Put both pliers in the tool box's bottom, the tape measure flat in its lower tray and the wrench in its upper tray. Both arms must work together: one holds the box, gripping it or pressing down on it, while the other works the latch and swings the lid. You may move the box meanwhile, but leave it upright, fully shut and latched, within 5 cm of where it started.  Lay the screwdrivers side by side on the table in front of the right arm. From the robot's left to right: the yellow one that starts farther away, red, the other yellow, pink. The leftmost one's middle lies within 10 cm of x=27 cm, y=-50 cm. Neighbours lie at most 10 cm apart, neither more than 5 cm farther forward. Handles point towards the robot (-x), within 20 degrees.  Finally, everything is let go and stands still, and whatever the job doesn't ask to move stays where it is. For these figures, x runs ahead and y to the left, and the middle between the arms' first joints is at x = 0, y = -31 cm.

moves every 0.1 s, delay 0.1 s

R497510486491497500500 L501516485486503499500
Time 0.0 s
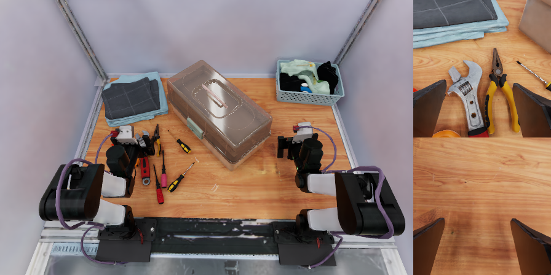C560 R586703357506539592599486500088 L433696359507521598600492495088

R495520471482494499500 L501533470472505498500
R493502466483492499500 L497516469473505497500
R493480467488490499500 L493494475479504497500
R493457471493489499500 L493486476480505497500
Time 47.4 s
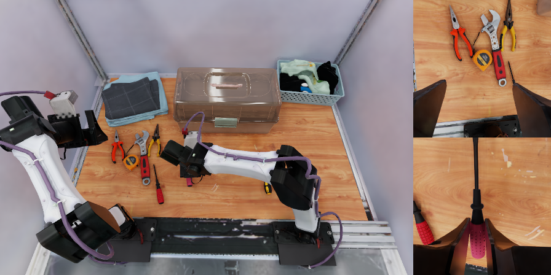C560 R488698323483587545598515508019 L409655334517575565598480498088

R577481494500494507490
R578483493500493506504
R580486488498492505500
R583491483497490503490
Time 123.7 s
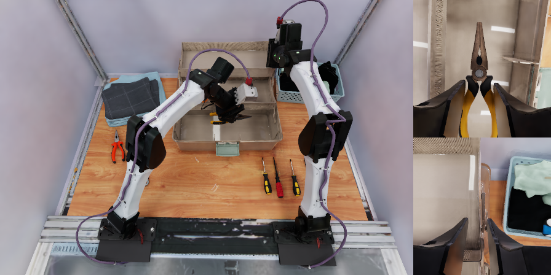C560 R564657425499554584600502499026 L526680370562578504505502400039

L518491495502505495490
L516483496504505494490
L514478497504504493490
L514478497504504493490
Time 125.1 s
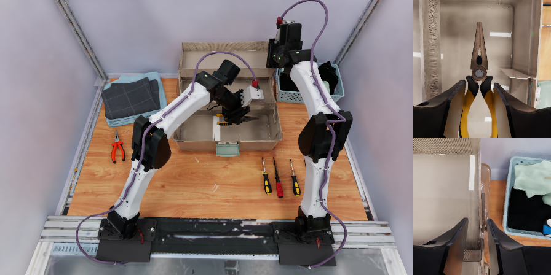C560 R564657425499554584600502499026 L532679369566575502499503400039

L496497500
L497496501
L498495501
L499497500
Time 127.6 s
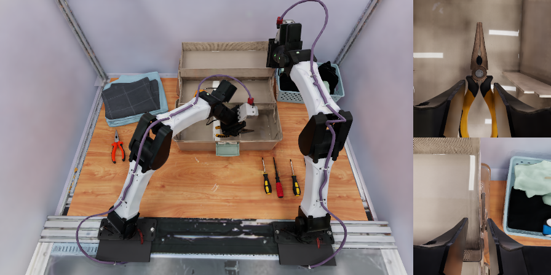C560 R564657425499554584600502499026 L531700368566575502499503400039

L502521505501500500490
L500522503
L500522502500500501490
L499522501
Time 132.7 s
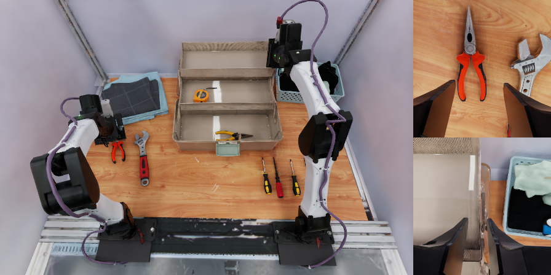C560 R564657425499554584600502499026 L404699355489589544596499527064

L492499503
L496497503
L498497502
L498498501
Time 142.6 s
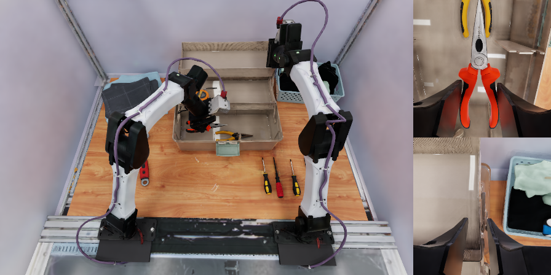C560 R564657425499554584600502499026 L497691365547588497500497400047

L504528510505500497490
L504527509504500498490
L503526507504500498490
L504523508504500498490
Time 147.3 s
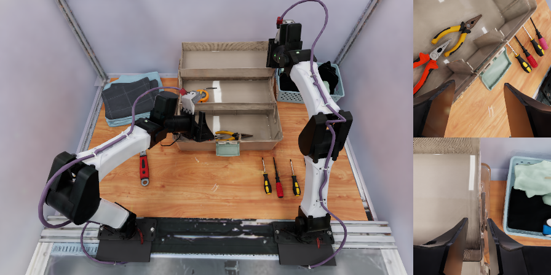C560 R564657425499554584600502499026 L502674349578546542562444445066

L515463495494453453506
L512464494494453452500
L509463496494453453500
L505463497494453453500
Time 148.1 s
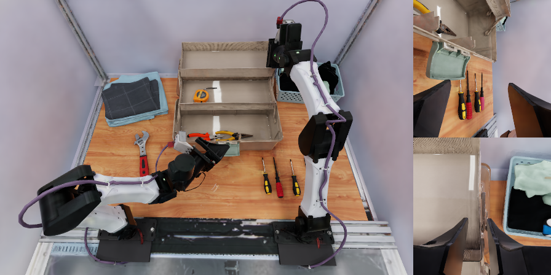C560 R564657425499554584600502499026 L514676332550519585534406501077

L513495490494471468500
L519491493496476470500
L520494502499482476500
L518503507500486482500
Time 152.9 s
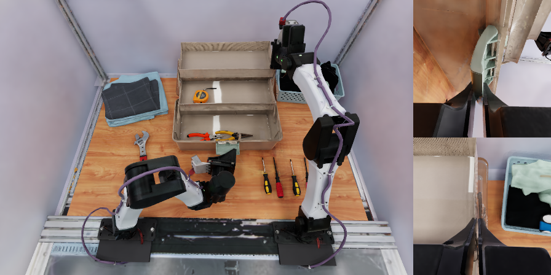C560 R565653419500552586600502499003 L524692342515514598505401513009

R491476440 L500499505
R491481440 L500499505
R492488441 L499499505
R494494442500500500498 L499499504
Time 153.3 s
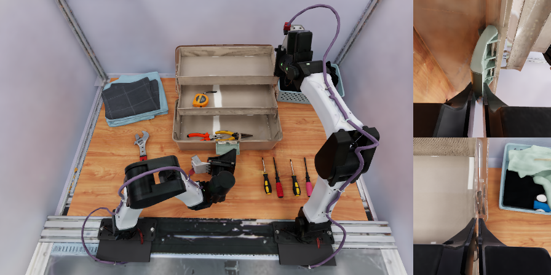C560 R565650404500552586600501499003 L524692342515514598505401513009

R495501445 L499499503
R496505447 L499499503
R497510453497500501498 L499499502
R498513458496501501498 L499499501
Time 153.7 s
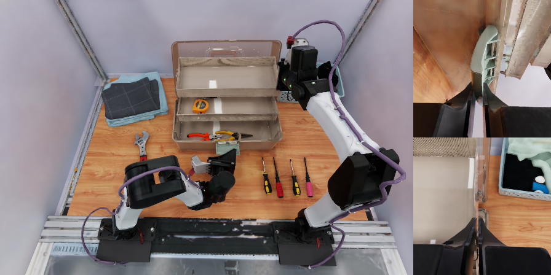C560 R565651390499549587600501500003 L524692342515514598505401513009

R500514463495501500498 L499499501
R502516467494501500498 L500499500
R501513474494502500498
R501510480494502500498
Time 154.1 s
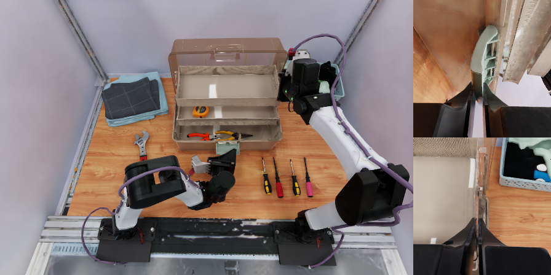C560 R565654383498549587600502501003 L524692342515514598505401513009

R501507485494502500498
R501506487494502500498
R501506487494502500498
R501506487494502500498
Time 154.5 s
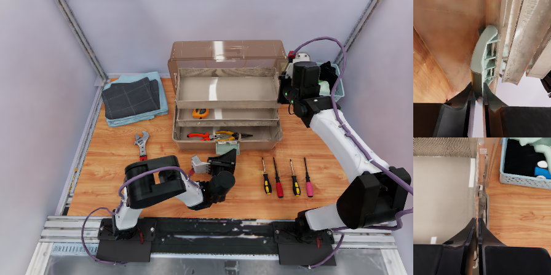C560 R565655383498549587600502501003 L524692342515514598505401513009

R501506487494502500498
R501506488494502500498
R501505489495501500498
R501503492496501500498
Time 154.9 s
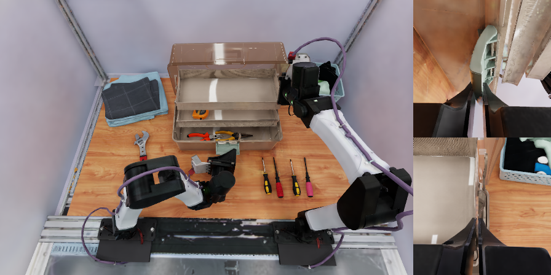C560 R565656381499552586600502500003 L524692342515514598506401514010

R501501495
R501500497
R501498500
R501496502
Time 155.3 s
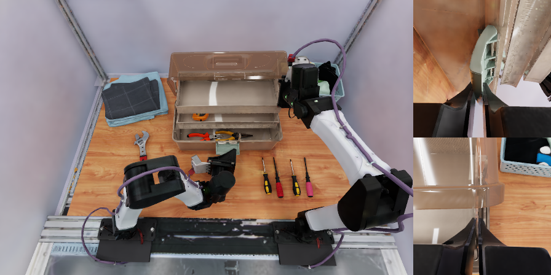C560 R565658378499556583600502499003 L524692342515514598506401514010

R501494505503500499498
R501492506504500500498
R501492507504500500498
R501492507504500500498
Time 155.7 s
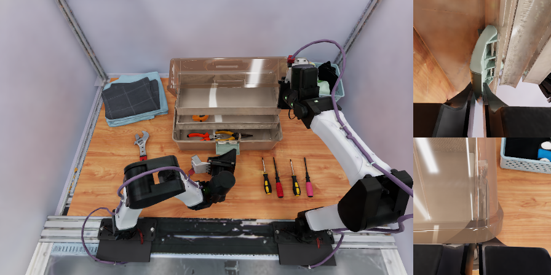C560 R565658378499557582600502499003 L524692342515514598506401514010

R501492506504500500498
R500495504502500500498 L500501500
R500498502501500500498 L500503500
R500499501 L500503500
R500500500500500500498 L500503500
R500500500500500500524 L500502500
R500500500500500500524 L500503500
R500500500500500500521 L500502500
R507501502 L500502500
R510503502499504500500 L500502500
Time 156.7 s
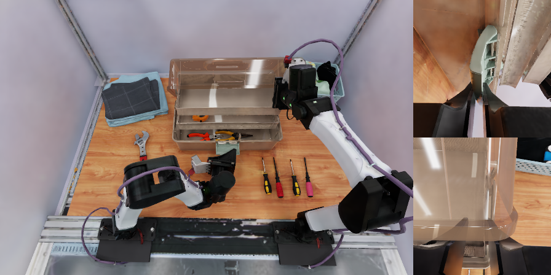C560 R563657377496556583600502504026 L524692342515514598506401514010

R509503502499504500500 L500502500
R507503502499503500500 L500502500
R506499500498503500500 L500502500
R505494499497502499500 L500502500
R501479504501500500500
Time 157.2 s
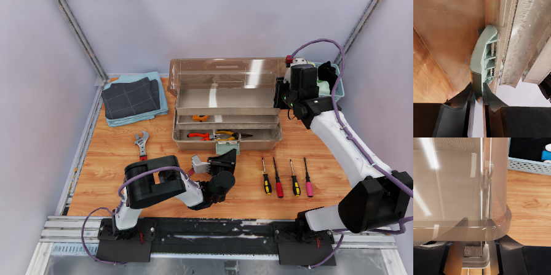C560 R564656377497556582600502502026 L524692342515514598505401513010

R498468510505499500500
R495462515510497500490
R493460518513496500490
R492458520515495500486
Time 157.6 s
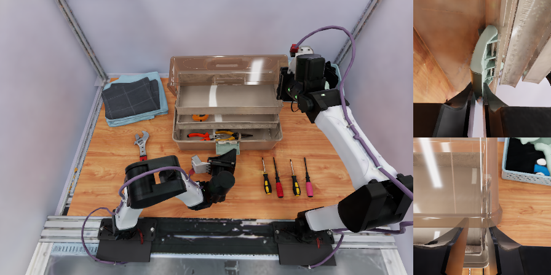C560 R564645379496550586600502503017 L524692342515514598505401513009

R492454522518495500492
R487444522521495501493
R483438521523496501500
R473444521521496501500
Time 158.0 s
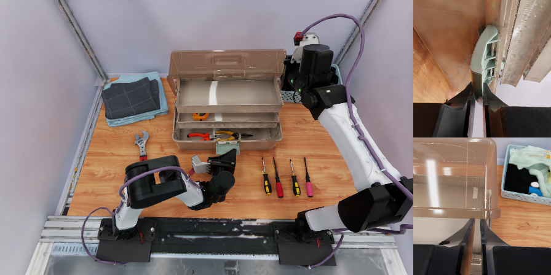C560 R563632383494537593600502506006 L524692342515514598505401513009

R465452522518497501500
R454477529510497500500
R450497536504499499500
R447508541501499499494
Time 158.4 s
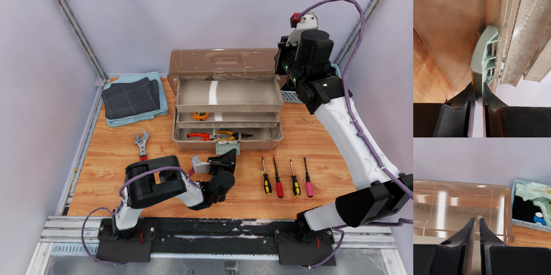C560 R550618390488522597599503512006 L524692342515514598504401513009

R445512541499499499494
R458513532499499500500
R471513524498500500500
R488519515496502500500
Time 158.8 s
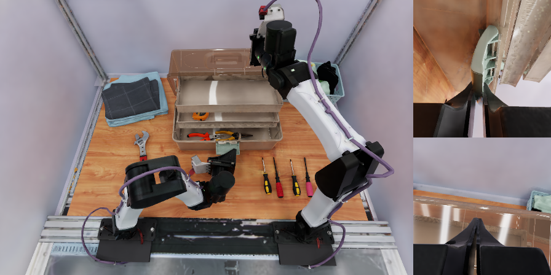C560 R535623401484524596599501516000 L524692342515514598504401513009

R496521512495503500500
R498524510494502500500
R500526509494502500500
R500521507495502500500
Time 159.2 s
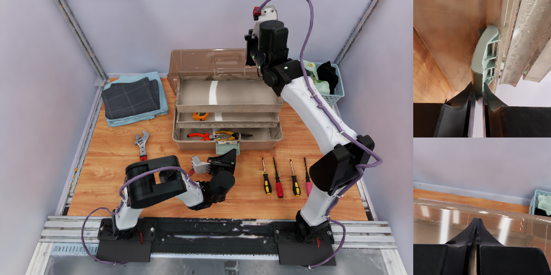C560 R534626404485526595599501515000 L524692342515514598504401513009

R498517505496502500500
R498517505496501500500
R498517505496501500500
R498517504496501500500
R498517504496501500500
R498516504496501500500
R499516503496501500500
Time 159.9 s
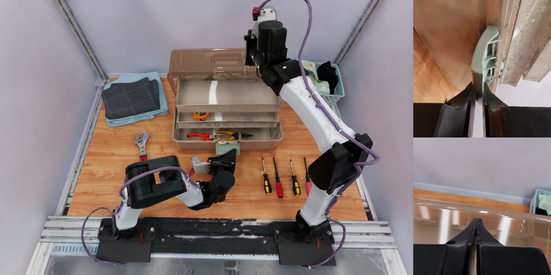C560 R534626405486526596599502514000 L524692342515514598504401513009

R499516501495501499500
R498516499495500499500
R499516498495500498500
R500515497495499498500
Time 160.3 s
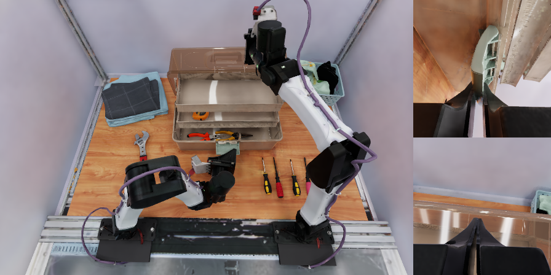C560 R534626406487525596599503513000 L524692342515514598504401513009

R500515497495499498500
R500515498495499498500
R500515497495499498500
R500515497495499498500
R500514497495499498500
R500513498496500498500
R500513498496500498500
R500513498496500498500
R501512498496500498500
R501512498496500498500
R501512498496500498500
R501513498496500498500
R501513498496500498500
R501513498496500498500
R502512498496500498500
R501515501494500497500
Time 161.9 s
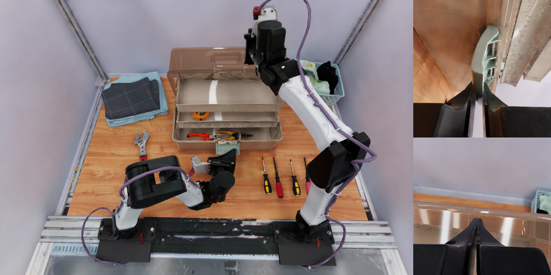C560 R534626406487525596599503513000 L524692342515514598504401513009

R501518504492499497500
R499518511492499497500
R498518516492499497500
R497517519493499498500
R496516519494498498500
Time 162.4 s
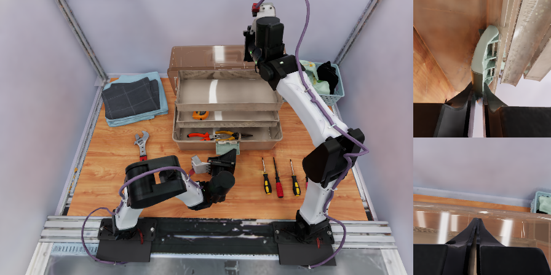C560 R534627411488526596599503512000 L524692342515514598504401513009

R496514515495498498500
R496511513496498498500
R497510506495498498500 L500500500500500500540
R498509502495498498500 L500500500500500500540
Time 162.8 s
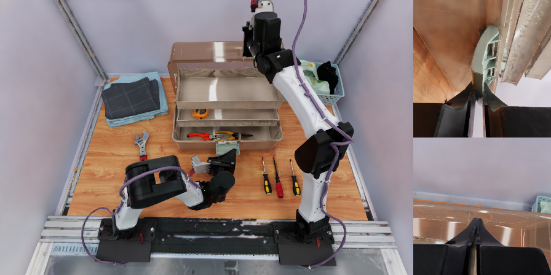C560 R534628417489527596599503511000 L524693342516514598506401514013

R498508498496498498500 L500499500500500499540
R498507497496498499500 L500491501501499492520
R498506497497499499500 L501487502502499490517
R498506497497499499500 L501487502502498490510
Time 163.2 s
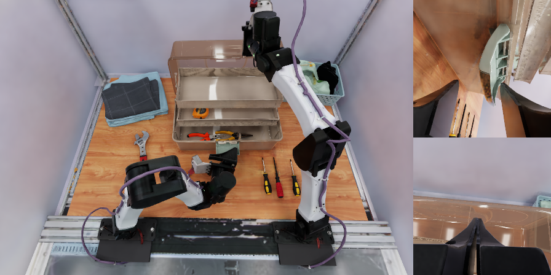C560 R534628417488528595599503511000 L524696341516517597514402515065

R499505497497499499500 L500488502502498490500
R499505497497499499500 L500490502501498492500
R498506497497499499500 L499493501501499494500
R498506497497499499500 L499496501501499497500
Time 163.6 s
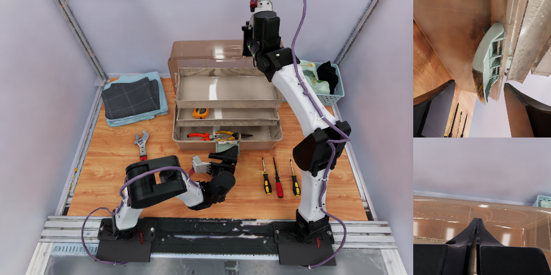C560 R534628417488528595599503511000 L525693342517515597507401514066

R498506497497499499500 L499496495501501499500
R499506497497499499500 L499497488500503500500
R498506497497499499500 L496511473497509511500
R498505497497499499500 L493522460495514521500
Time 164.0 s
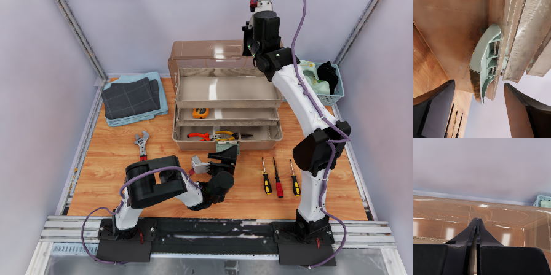C560 R534628417488528595599503511000 L523694341517515597506401514066

R499506497497499499500 L475515460492516529500
R499505497497499499500 L457506468491515535500
R498506498497499499500 L440498481490512539494
R498505498497499499500 L433499488490511542494
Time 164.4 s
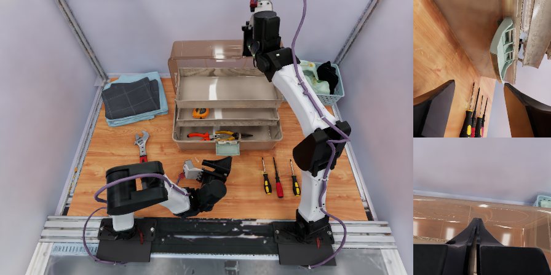C560 R534628417488528595599503511000 L513693331525526593528406518065

R498505498497499499500 L428509490488511547492
R498505498 L423520488487512551500
R499505498 L420521485486513553494
R499505498 L418519484486514554500
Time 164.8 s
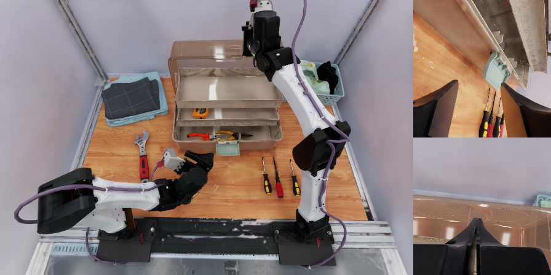C560 R534628417488529595599502511000 L494687332519538590555420522056

R498505498 L418514486486515553493
R499506498 L420507488487516552500
R499506498 L427497495490516548493
R498506498 L436486502493517543500
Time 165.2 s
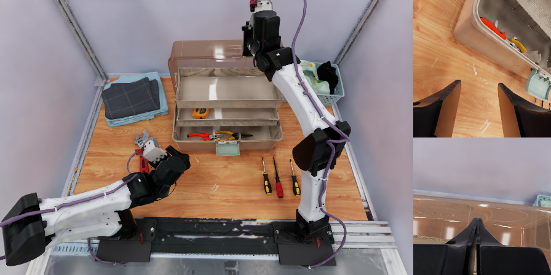C560 R534628417488529595599502511000 L470686332506551586583450524049

R498505498 L443486516497515539495
R499506498 L446488527499513537500
R499505498 L447503536498511536500
R498505498 L450512544497509535500
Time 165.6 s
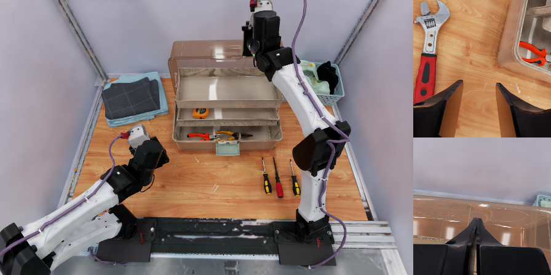C560 R534628417488529595599502511000 L449684339491555583595481523044

R498505498 L455523542494508531500
R499505498 L460533536491507527500
R499505498 L472530524491507520500
R498505498 L482519517495506514500
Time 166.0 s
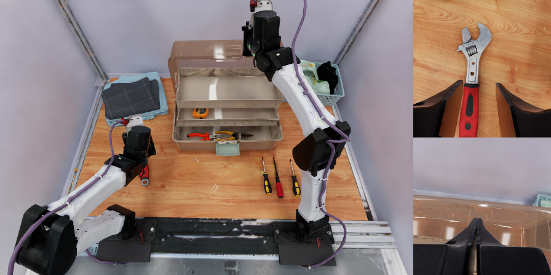C560 R534628417488529595599502511000 L433696348474561575596511525044

R498505498 L494504512499506507500
R498505498 L500499508501505504500
R498505498 L502498504501504502500
R499505498 L502498503501504501500
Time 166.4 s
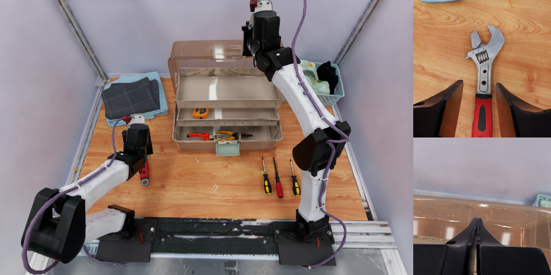C560 R534628417488529595599502511000 L431697351473560575596516522044

R498505498 L502499501500504501500
R498505498 L502500501500503501500
R498505498 L502500500
R498505498
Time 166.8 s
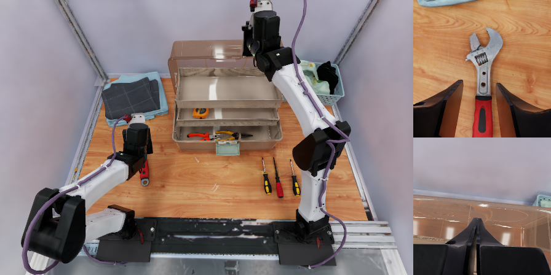C560 R534628417488529595599502511000 L431696352474559576597516520044

R499506498
R499505498
R498505498
R498505498
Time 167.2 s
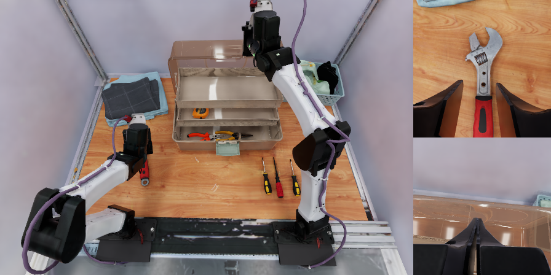C560 R534628417488529595599502511000 L431697352474560576597517520044

R498505498
R499505498 L502501505504501499500
R498505498 L503502509507501498500
R498505498 L502513507506501498500
R498506498 L501521504503501499500
R498505498 L500525502
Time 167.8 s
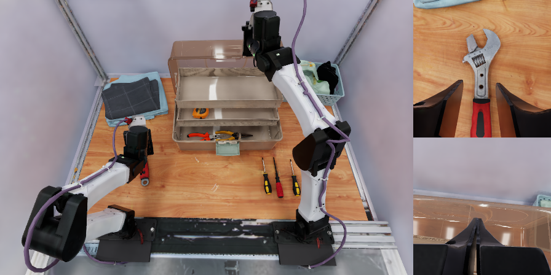C560 R534628417488529595599502511000 L432701352476557578597515519044

R499505498 L499524501501500500500
R499505498 L498520501500500500500
R498505498 L497519499499499501500
R498505498 L497511500
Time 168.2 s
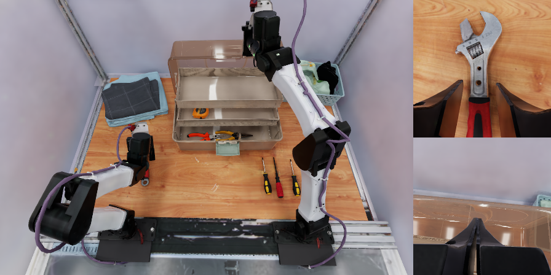C560 R534628417488529595599502511000 L431709350476559577597517518044

R498505498 L497505501
R499505498 L497502501
R499506498 L497502500
R498505498 L497502500
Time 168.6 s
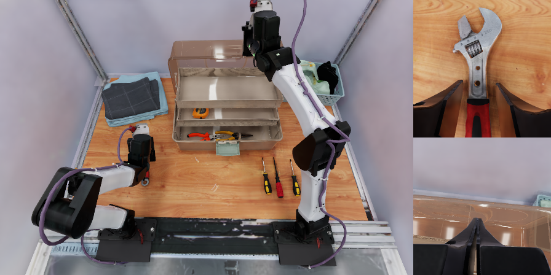C560 R534628417488529595599502511000 L432710351476559577597516518044

R498505498 L497503500
R499505498 L497502500499499500466
R499505498 L497502499499499500466
R498506498 L498501499499500500475
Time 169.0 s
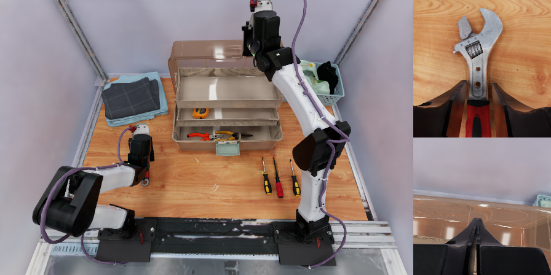C560 R534628417488529595599502511000 L431710351475559577597517519026

R498506498 L500501499499500500485
R499505498 L500501499499500500485
R499506498 L500501499499500500485
R498506498
R498505498
R498505498
R498505498
R499505498
R499505498
R498505498
R498505498
R499505498
R498505498
R498505498
R498506498
R498505498
R499505498 L497504488492500502490
R498505498 L494507477486500504490
R498505498 L494489477486501504490
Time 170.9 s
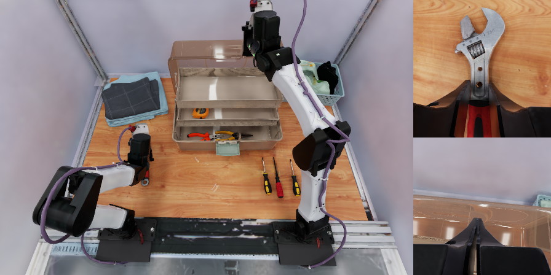C560 R534628417488529595599502511000 L431710350475561575597518518026

R499505498 L495471481489501503490
R498505498 L500450488495503503490
R498505498 L506430499502505502490
R499505498 L515414507509509501490
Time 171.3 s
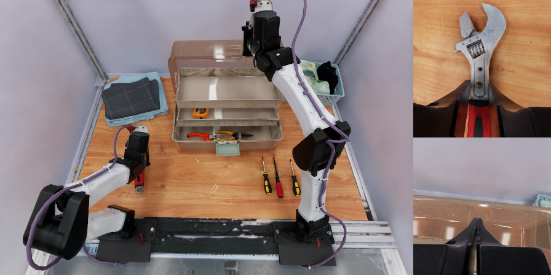C560 R534628417488529595599502511000 L429704341474572565596523513026

R499505498 L521407508512512501490
R498505498 L527408504512515501490
R498505498 L527410500511516502490
R498505498 L528409500512517502490
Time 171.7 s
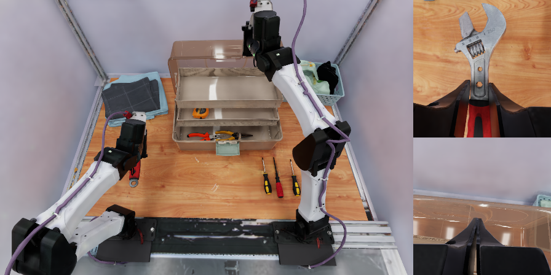C560 R534628417488529595599502511000 L435680341482568571597523502026

R498506498 L530405502513518501490
R498505498 L540403508517524499490
R498505498 L548403513519528498490
R499505498 L562417518520536499490
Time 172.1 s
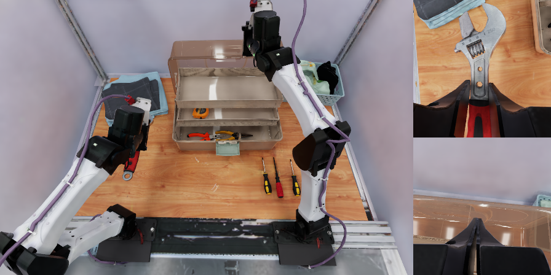C560 R534628417488529595599502511000 L445657341497564577595524483026

R499505498 L572430521519542500490
R498505498 L580446523518548501490
R499505498 L585453524518551501490
R499505498 L588452526520553499490
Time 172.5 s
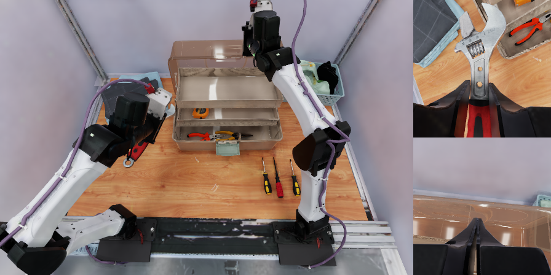C560 R534628417488529595599502511000 L462650343525565572580528446026

R498505498 L592447527522555497490
R498505498 L593444527523556495490
R499505498 L592443525523556494490
R499505498 L591441526522554493490
